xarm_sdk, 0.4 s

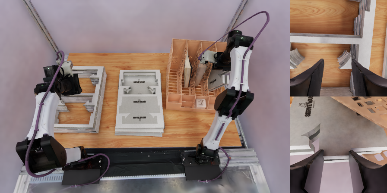R 428 -452 244, 32 -6 -94, 94 -10 33, 40. L 333 337 195, 65 -7 -76, 0 -100 9, 40. Camera -139 5 936, 49 -3 -87, -4 -100 2
right.set_servo_cartesian([428.3, -452.2, 243.5, 160.9, 1.1, 83.3])
right.set_gripper_position(406)
left.set_servo_cartesian([332.7, 336.6, 194.9, 173.5, -40.4, 4.2])
left.set_gripper_position(402)

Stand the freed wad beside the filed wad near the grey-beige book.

right.set_servo_cartesian([424.4, -453.1, 234.5, 163.0, -0.3, 84.4])
right.set_gripper_position(301)
left.set_servo_cartesian([332.7, 336.6, 194.9, 173.5, -40.5, 4.2])
